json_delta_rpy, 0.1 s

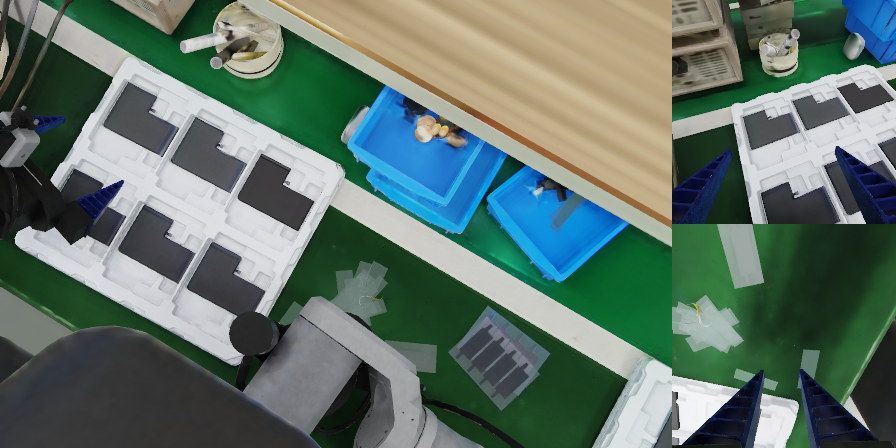R 172 -34 58, 5 -4 -100, -96 -28 -4, 37. L 248 313 104, 78 -23 -58, -28 -96 0, 103. Camera 177 -64 1038, 15 9 -98, 51 -86 0

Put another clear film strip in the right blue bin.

{"right": {"position": {"x": -10.0, "y": 3.3, "z": -10.6}, "rotation": {"roll": 0.3, "pitch": 0.8, "yaw": -1.0}}}
